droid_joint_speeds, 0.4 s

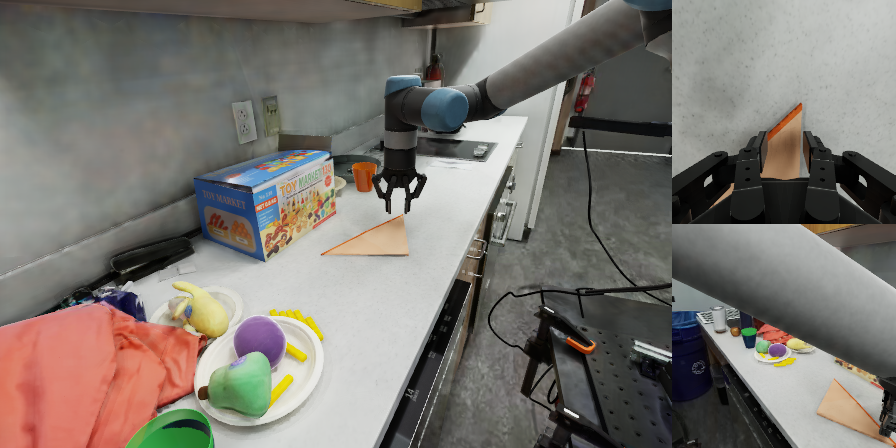R joints -222 -65 94 -119 -90 33, 550 -321 47, 0 1 -100, -97 -24 0, 33. Camera 422 457 402, 32 -83 -46, -94 -33 -5

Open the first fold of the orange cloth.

[0.00, 0.01, 0.01, -0.03, -0.02, 0.03, 0.60]
